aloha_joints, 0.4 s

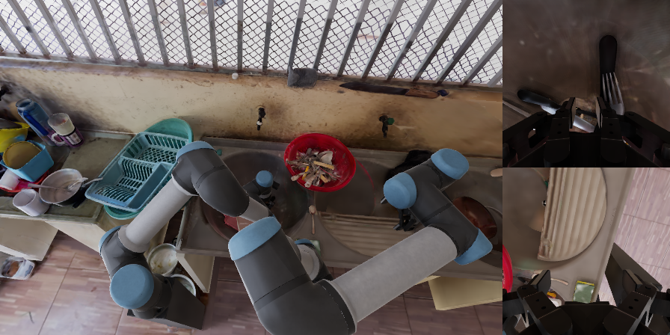R joints -239 -116 116 -88 -90 17, 267 -494 294, -2 3 -100, -97 -23 2, 85. L joints -230 -35 100 -158 -89 -22, 504 -91 -189, 5 -2 -100, -48 -88 0, 26. Camera -118 -49 1072, 56 2 -83, 8 -100 2
[-4.022, -0.606, 1.742, -2.754, -1.550, -0.379, 0.31, -4.174, -2.018, 2.028, -1.541, -1.575, 0.304, 1.00]

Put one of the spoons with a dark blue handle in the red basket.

[-4.055, -0.600, 1.729, -2.747, -1.548, -0.413, 0.31, -4.174, -2.018, 2.028, -1.541, -1.575, 0.304, 1.00]
